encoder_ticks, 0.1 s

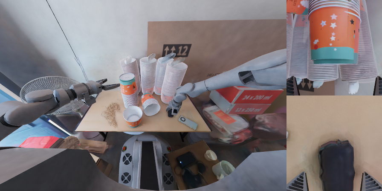R joints 21 -42 -137 -92 -30 3 40, 398 -254 28, 27 -9 -96, 27 96 -1, 86. L joints 115 54 -39 -133 120 -23 14, 383 258 392, 84 -48 -26, 50 87 1, 119. Base. Camera -110 22 708, 74 2 -67, 1 -100 -1
2284,1575,494,997,1712,2082,2505,86,3353,2666,1602,535,3414,1784,2212,119,0,0,2048

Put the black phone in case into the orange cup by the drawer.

2278,1580,494,1006,1712,2082,2501,84,3353,2666,1602,535,3414,1784,2212,120,0,0,2048
